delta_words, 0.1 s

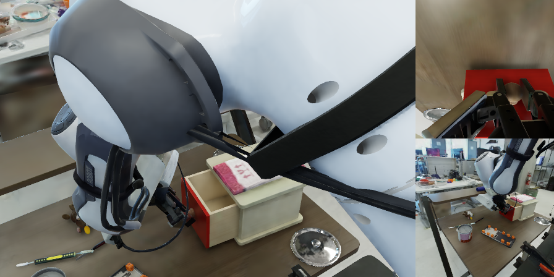R -44 675 638, 46 86 22, -45 1 89, 25. Camera 732, 0 60 80, 100 0 0

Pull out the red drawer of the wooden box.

R right 1 down 2 away 4 tipright 1 close 25
